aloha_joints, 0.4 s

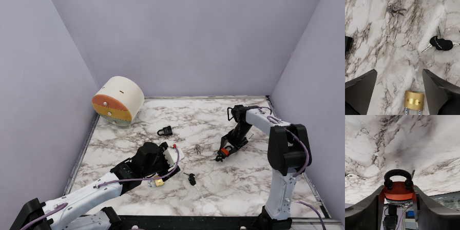R joints 6 117 87 -66 -13 55, 328 -201 54, -14 21 -97, -77 -64 -3, 43. L joints -45 62 35 -6 7 21, 232 70 132, 52 -67 -54, -85 -46 -24, 74. Camera -106 35 824, 66 3 -75, 1 -100 -3
[-0.781, 1.088, 0.619, -0.099, 0.123, 0.367, 0.79, 0.107, 2.042, 1.527, -1.159, -0.221, 0.968, 0.45]

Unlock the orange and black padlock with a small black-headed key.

[-0.553, 0.931, 0.436, -0.144, 0.462, 0.443, 0.79, 0.069, 2.128, 1.517, -1.056, -0.187, 0.933, 0.00]
